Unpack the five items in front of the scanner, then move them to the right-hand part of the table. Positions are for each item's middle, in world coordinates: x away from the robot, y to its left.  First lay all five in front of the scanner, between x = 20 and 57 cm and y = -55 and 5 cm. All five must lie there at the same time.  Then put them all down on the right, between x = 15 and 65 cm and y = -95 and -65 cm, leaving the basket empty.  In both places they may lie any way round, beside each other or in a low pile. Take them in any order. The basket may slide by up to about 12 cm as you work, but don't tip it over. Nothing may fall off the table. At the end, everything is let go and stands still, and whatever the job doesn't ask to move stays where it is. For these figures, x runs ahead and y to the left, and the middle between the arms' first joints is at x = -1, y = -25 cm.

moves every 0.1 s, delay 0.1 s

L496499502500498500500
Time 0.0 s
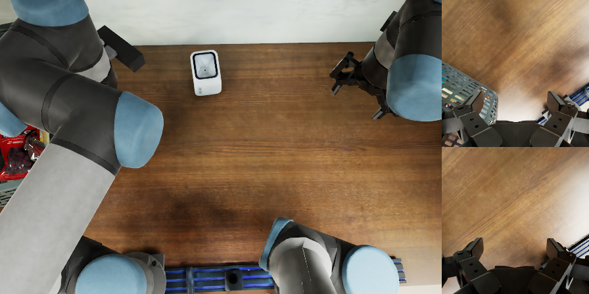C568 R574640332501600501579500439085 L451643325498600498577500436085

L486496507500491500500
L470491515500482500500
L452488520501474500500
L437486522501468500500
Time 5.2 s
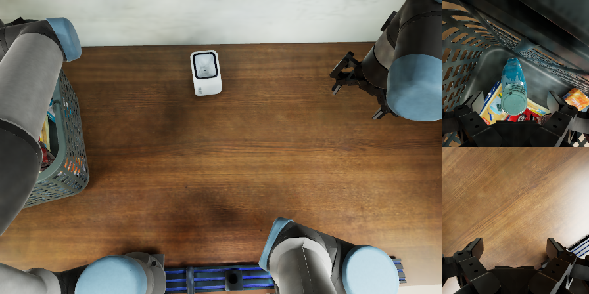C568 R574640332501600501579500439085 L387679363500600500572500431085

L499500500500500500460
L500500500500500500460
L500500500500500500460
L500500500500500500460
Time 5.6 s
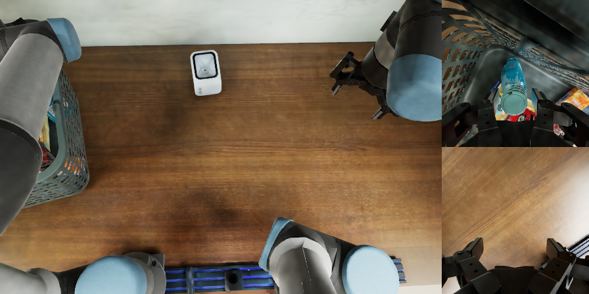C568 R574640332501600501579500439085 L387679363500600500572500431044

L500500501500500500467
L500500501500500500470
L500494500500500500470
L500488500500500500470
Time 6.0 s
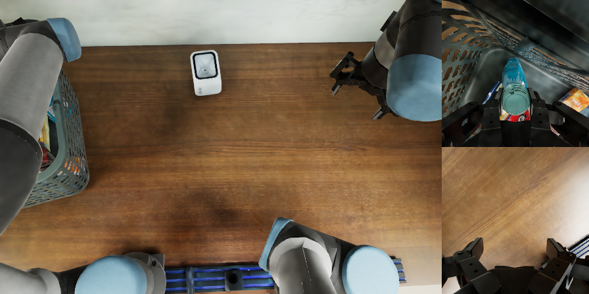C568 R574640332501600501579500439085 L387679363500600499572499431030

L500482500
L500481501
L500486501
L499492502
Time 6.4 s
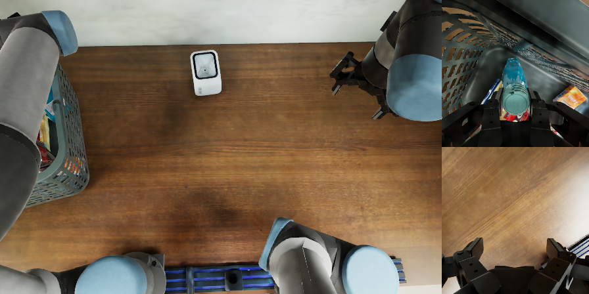C568 R574640332501600501579500439085 L387675363500600499572499431030

L499495501
L500495501
L500496501
L500497501
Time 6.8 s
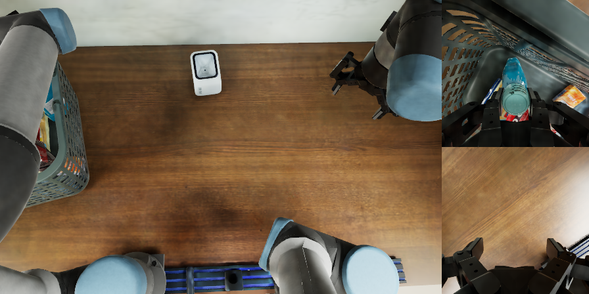C568 R574640332501600501579500439085 L387674363500600499572499431030

L500497501
L500498500
hold
hold
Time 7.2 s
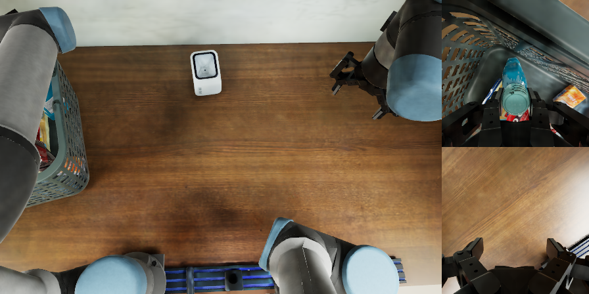C568 R574640332501600501579500439085 L387673363500600499572499431030

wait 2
L500492501500501500490
L501470502501505501490
L503439502501511501490
L505410498502517501490
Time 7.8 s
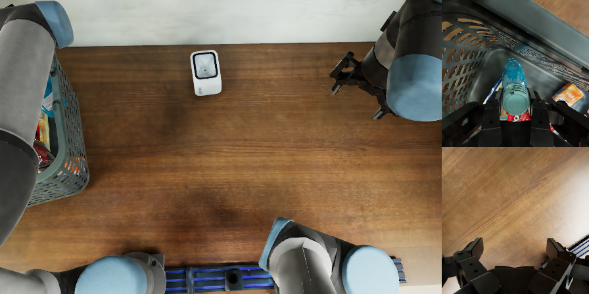C568 R574640332501600501579500439085 L387667363500600500569500428030

L508391490503521501490
L512383478503522502490
L515385467503522502490
L515397461503520502490
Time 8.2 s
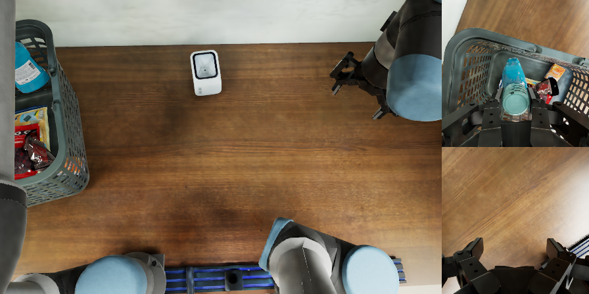C568 R574640332501600501579500439085 L390629358498600503549503413030

L513418463502516501490
L509448474501510501490
L505477488500505500490
L502495497
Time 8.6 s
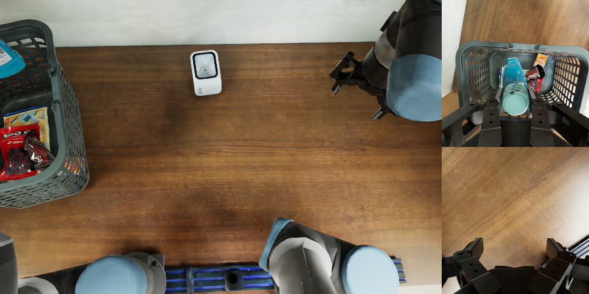C568 R574640332501600501579500439085 L395602347498600505533506406030

hold
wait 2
L504502501500502500490
L517509504500506500490
L535519506500513500490
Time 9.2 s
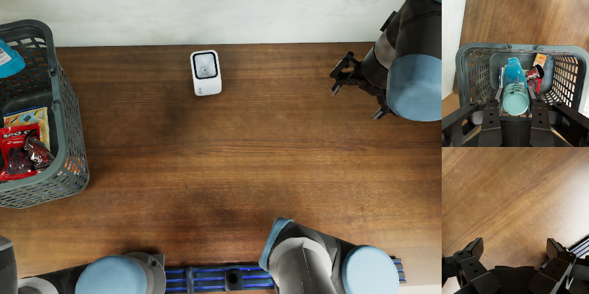C568 R574640332501600501579500439085 L396601346498600506531506405030

L555531507499520500490
L570541504499526501490
L582549498499531501490
L589557489499535501490
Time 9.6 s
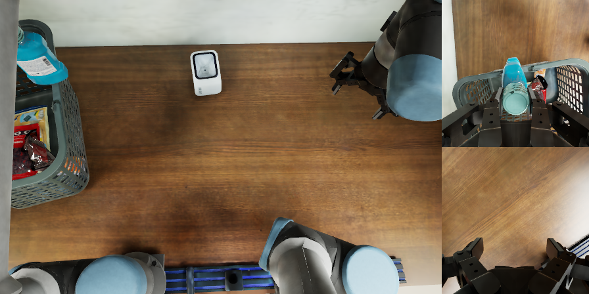C568 R574640332501600501579500439085 L416613348499600505506505400030

L591563479498538500490
L589569469498540500490
L583573460498541501490
L575575452499541501490
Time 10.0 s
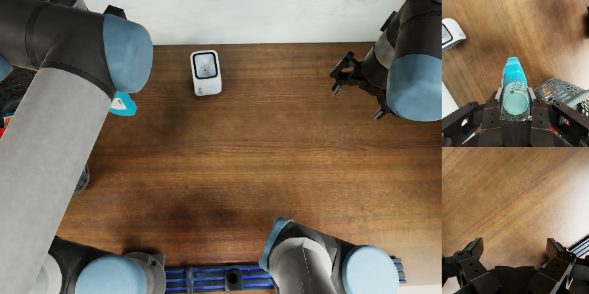C568 R574640332501600501579500439085 L449636340500600503459503409030

L563573447499540501490
L550570446499538501490
L538566448498534501490
L527559454499530501490
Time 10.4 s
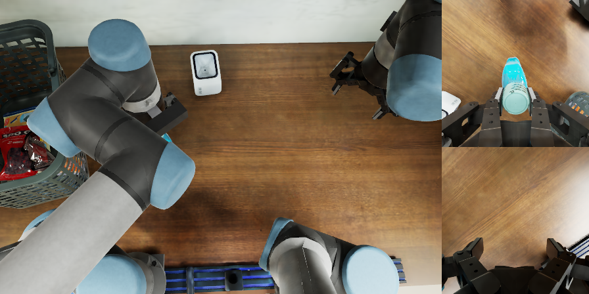C568 R574640332501600501579500439085 L471662322500600501420501440030

L518550461499525501490
L511537471500519501490
L505524482499511500490
L502511492500505500490
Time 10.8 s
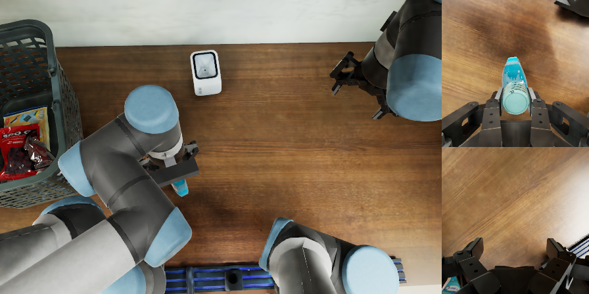C568 R574640332501600501579500439085 L478679308499600500406499466030

L500504498
hold
hold
hold
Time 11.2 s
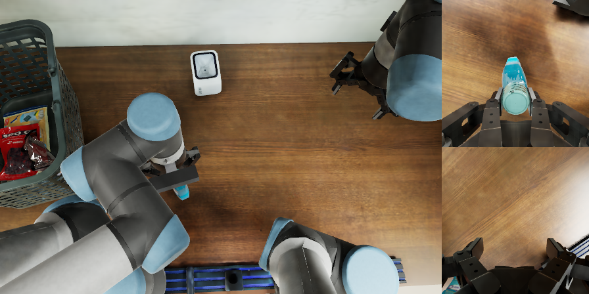C568 R574640332501600501579500439085 L478680307499600500405499469030

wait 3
L500505500
L500510500
L499514500
L499513500
L499509500
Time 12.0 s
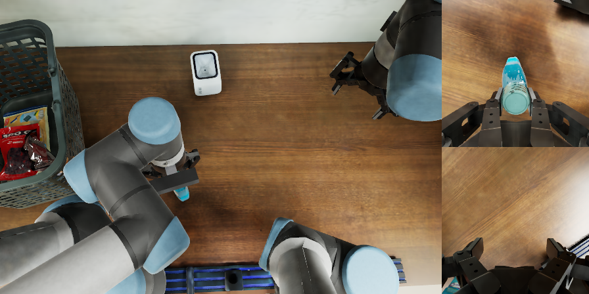C568 R574640332501600501579500439085 L478684307499600500405500469030

L500505500500500500540
L500501500500500500540
L500501500500500500540
L500500500499500500540
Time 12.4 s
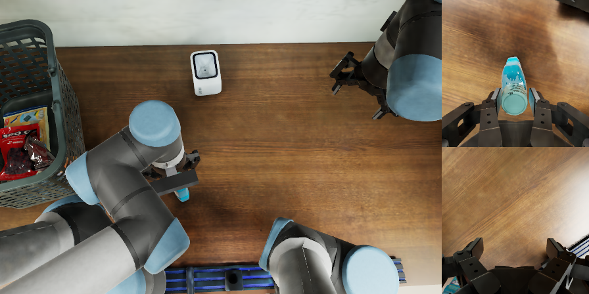C568 R574640332501600501579500439085 L478685307500600501405500469045

L500500500499500500534
L500499500500500500521
L500494500500500500509
L500488500
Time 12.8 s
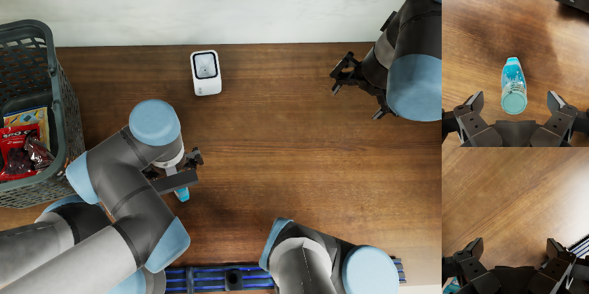C568 R574640332501600501579500439085 L478685307500600500405500469085

L500483500
L500482500
L500482500
L500485500
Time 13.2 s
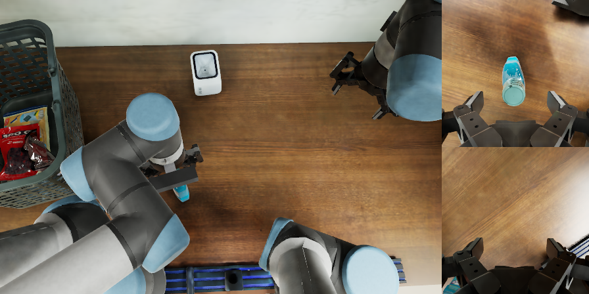C568 R574640332501600501579500439085 L477681307499600500405499469085

L501490500
L501496500
hold
hold
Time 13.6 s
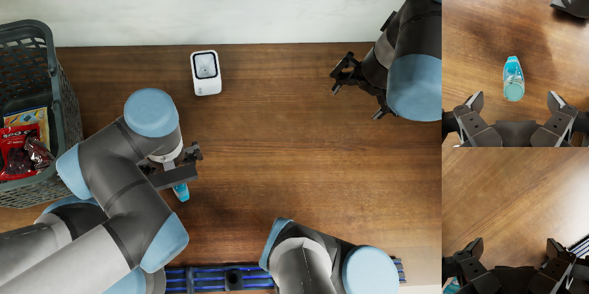C568 R574640332501600501579500439085 L478677307499600500405499469085

hold
L499497503500499500500
L494492511501497500500
L486484523502494500500
L475477535503492501500
L464472545504489502500
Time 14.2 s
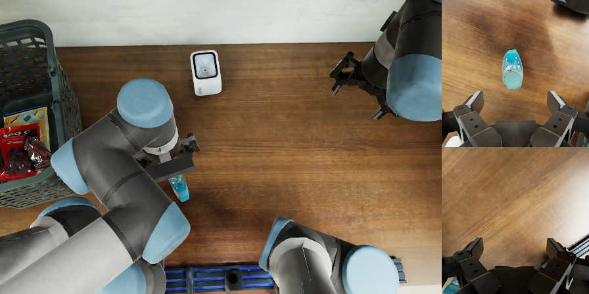C568 R574640332501600501579500439085 L474673312500600502407500464085

L452468551505488502500
L439466554505486503500
L426464553505485503500
L414465550504484505500
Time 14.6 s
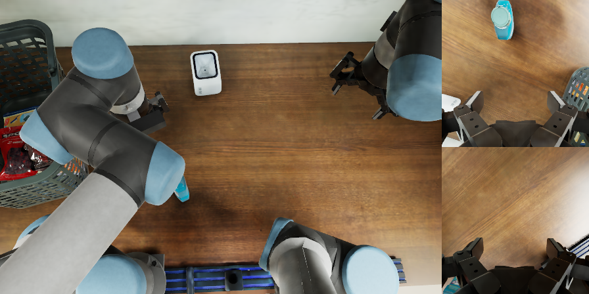C568 R574640332501600501579500439085 L456661330496600507413500450085

L405466542503484505500
L401469532502485506500
L401472521502486505500
L407477511501488505500
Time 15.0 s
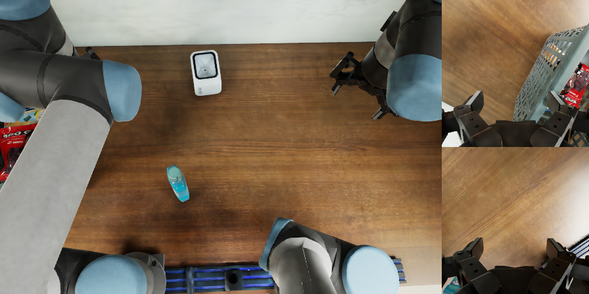C568 R574640332501600501579500439085 L422649344488599510425498434085

L418481504501490504500
L436486500500492504500
L460492498500495502500
L482497499
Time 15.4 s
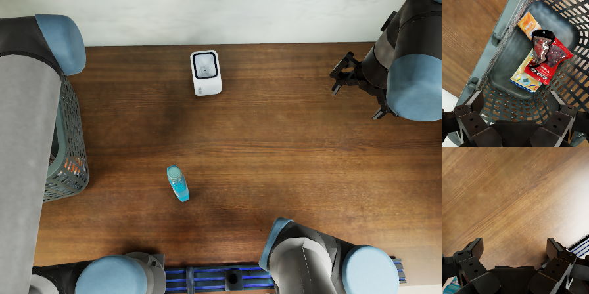C568 R574640332501600501579500439085 L395642346482598509434495425085

L495500500
hold
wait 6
L498508498499502500500
L494527492495508499500
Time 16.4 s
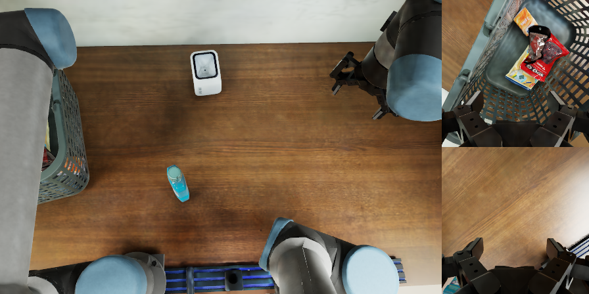C568 R574640332501600501579500439085 L392642346482598509435494424085

L489552484491515498500
L486570475488520497500
L486575469488521496500
L489566468489519495500
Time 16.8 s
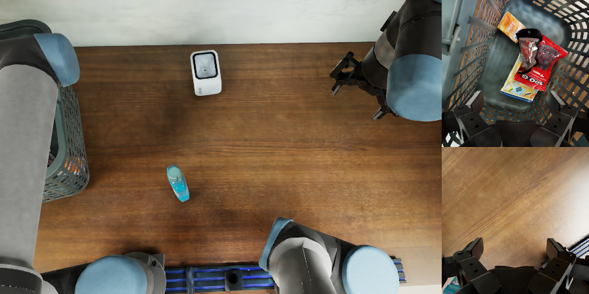C568 R574640332501600501579500439085 L388660340485599501422489439085

L494545476492513496500
L498522488496506497500
L500507496
L501502498
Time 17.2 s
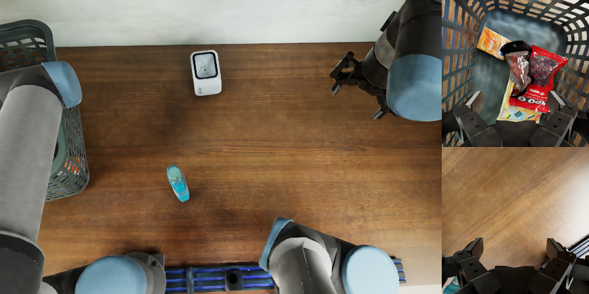C568 R574640332501600501579500439085 L386675333489599495413488452085

hold
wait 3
L500506499499504500500
L500521495497511500500
L500539490495520499500
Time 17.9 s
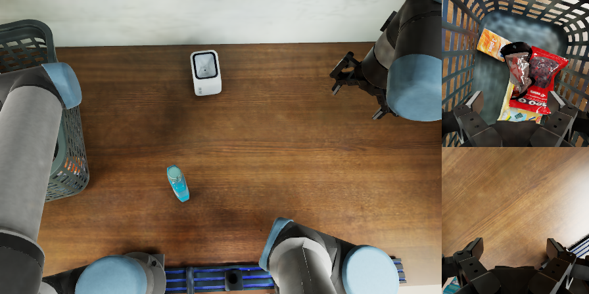C568 R574640332501600501579500439085 L386677332489599494412488455085

L501551485493526498500
L501549484493526497500
L501535487494518498500
L500517493497508499500
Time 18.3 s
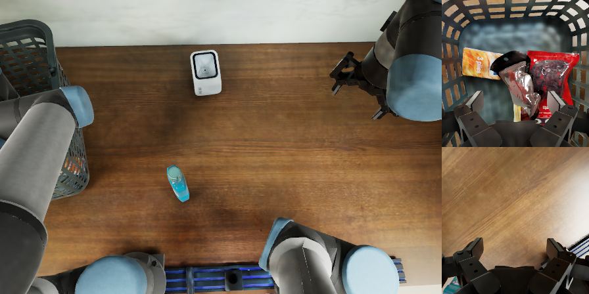C568 R574640332501600501579500439085 L386693327489599490402488483085

L499505498
hold
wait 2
L499504500500493500500
L498507500500486500500
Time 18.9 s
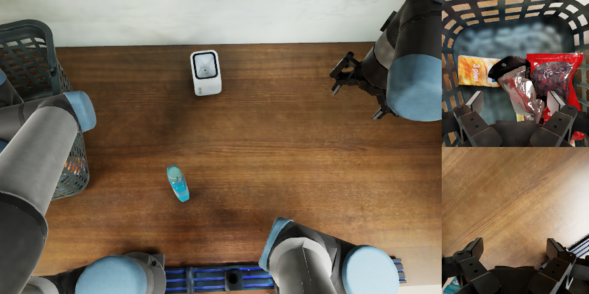C568 R574640332501600501579500439085 L386695326490599489402488487085

L497510500500480500500
L497509501500479500500
L497509501500479500500
L497509501500479500500
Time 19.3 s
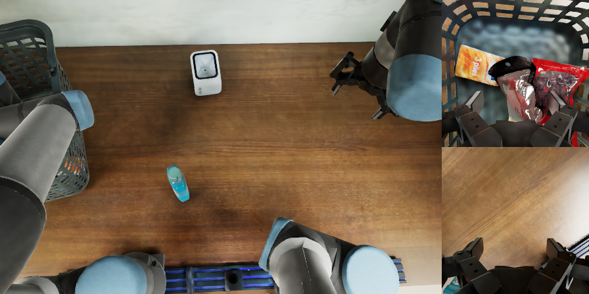C568 R574640332501600501579500439085 L385699326492599486407488464085

L496509501500480500500
L496509501500479500500
L498507502500487500500
L499506501500494500500
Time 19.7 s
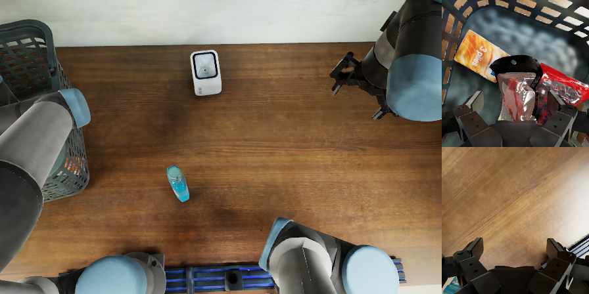C568 R574640332501600501579500439085 L384702326496599484419488443085

L500505502
L500506501
L500504501500500500460
L500502500500500500460
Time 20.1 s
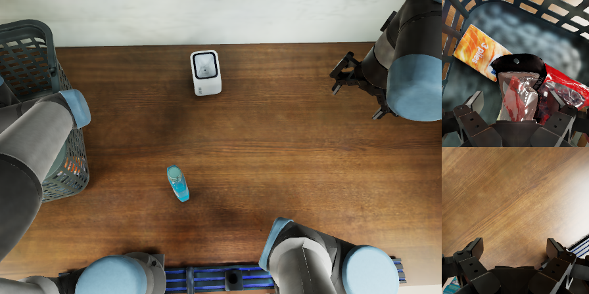C568 R574640332501600501579500439085 L384704326496599484420488441084

L500500500500500500460
L500500500500500500460
L500500500500500500460
L500500500500500500460
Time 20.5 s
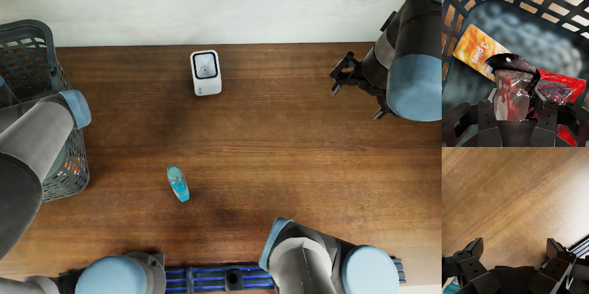C568 R574640332501600501579500439085 L384704326496599484420488441040

L500500500500500500465
L500500500500500500479
L500500500500500500493
L500500500500500500494
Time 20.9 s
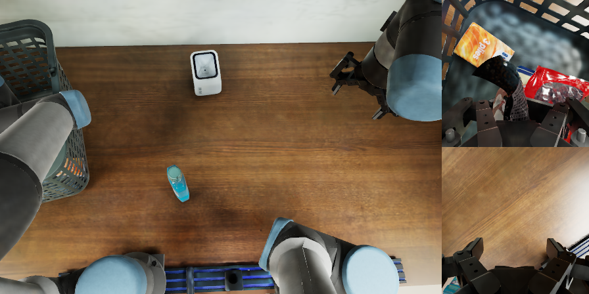C568 R574640332501600501579500439085 L384704326496599484420488441006

L500494500500500500494
L500488500500500500494
L500482500
L500482501
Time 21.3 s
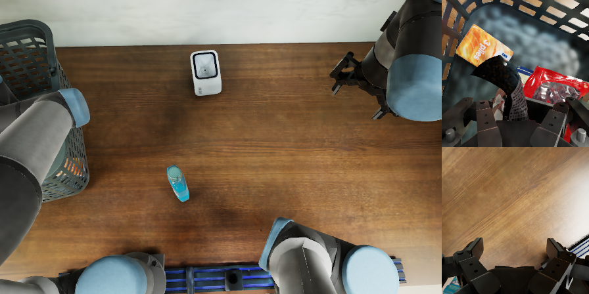C568 R574640332501600501579500439085 L384702326497599484420488441006

L500481501
L500483501
L500489501
L500495502
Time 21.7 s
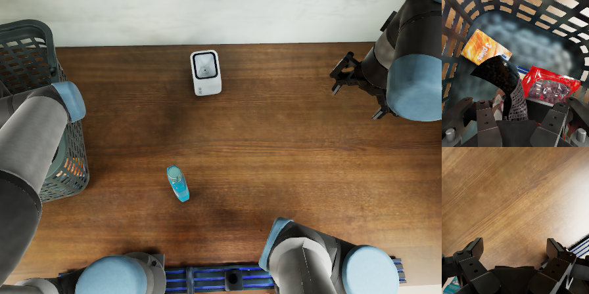C568 R574640332501600501579500439085 L384696326497599484420488441005

L500498502
L500498501
L500498501
L500498501
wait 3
L503482514503502501495
L512435543509508503495
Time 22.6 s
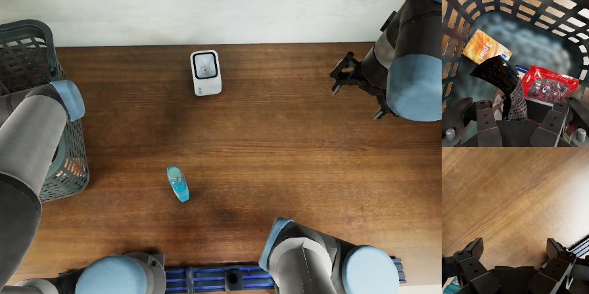C568 R574640332501600501579500439085 L384695326496599485420488441005

L529375570517515506495
L525400552513512505495
L535384541515514505495
L539382525514514504495
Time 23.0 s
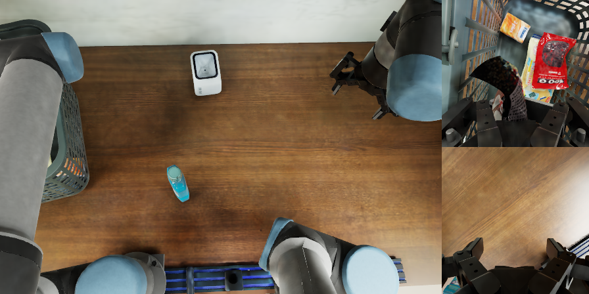C568 R574640332501600501579500439085 L392661345490599501413492451005

L535395521513512503495
L521440505507506501496
L507480501503502500495
L505484501
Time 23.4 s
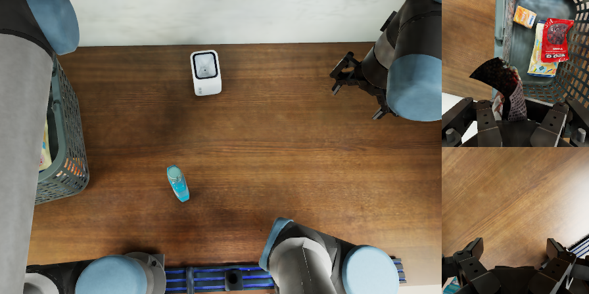C568 R574640332501600501579500439085 L403630351488598516408495461005

hold
hold
hold
L508512508499500500495
L531542528496501498495
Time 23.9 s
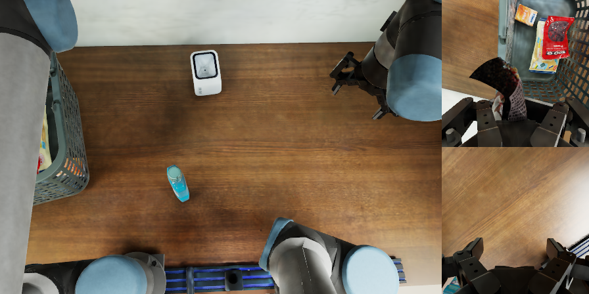C568 R574640332501600501579500439085 L404628351488598517408495462005

L565583549491502496495
L598621555487503495495
L572588533490502497495
L582597518489502498495
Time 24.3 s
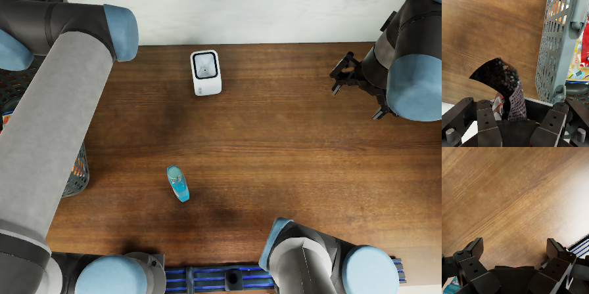C568 R574640332501600501579500439085 L427657367493599507407496464005

L592609503487502499495
L581597500489502500496
L567584486490502501496
L556573478492502502496
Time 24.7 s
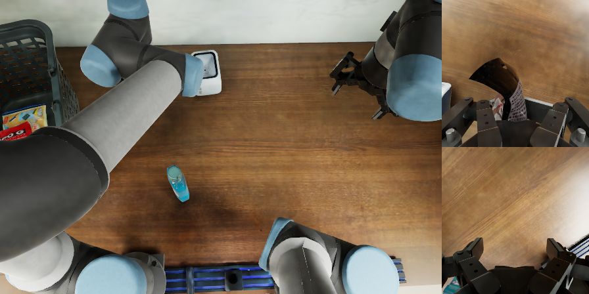C568 R574640332501600501579500439085 L455690369494600494406492468005

L556574475491502502496
L525534486496500502496
L506510496
L500503499
